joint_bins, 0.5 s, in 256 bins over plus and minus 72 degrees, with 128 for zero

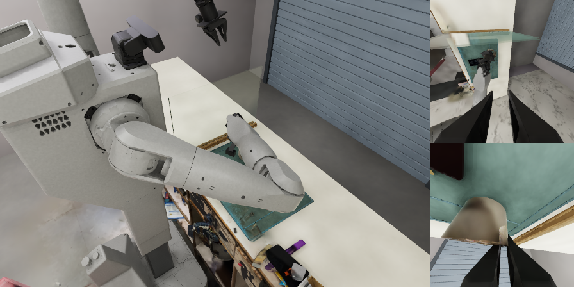R joints -63 -38 91 106 65 33 57, 543 -6 309, 38 17 -91, -42 91 -1, 10. L joints 1 167 17 -117 -84 -11 -44, 479 92 801, 33 -24 -91, 94 -1 34, 29. Camera -111 -728 1214, 41 60 -68, 82 -57 0

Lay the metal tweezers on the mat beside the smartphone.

128 128 128 128 128 128 127 92 128 128 128 128 128 128 128 85
